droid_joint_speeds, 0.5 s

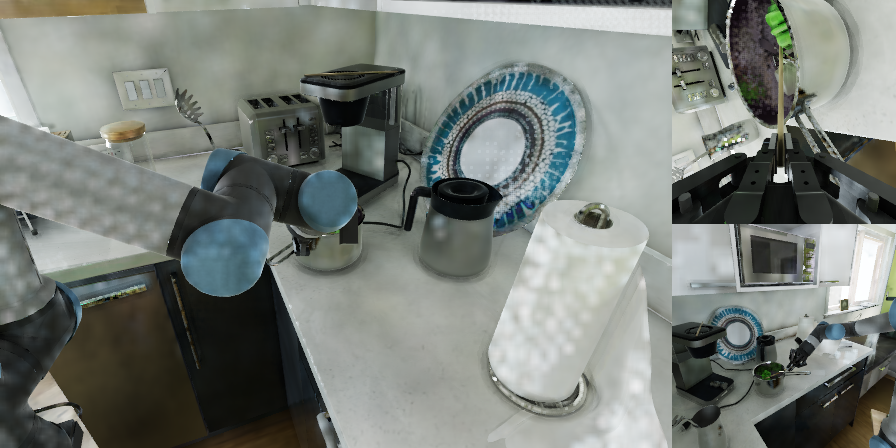R joints -199 -84 110 -96 -39 -13, 518 164 138, 5 80 -59, -24 -57 -79, 6. Camera 354 -481 540, 30 80 -52, 93 -37 -2

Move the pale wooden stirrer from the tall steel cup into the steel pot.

[0.00, 0.00, 0.00, 0.00, 0.00, 0.00, 0.98]
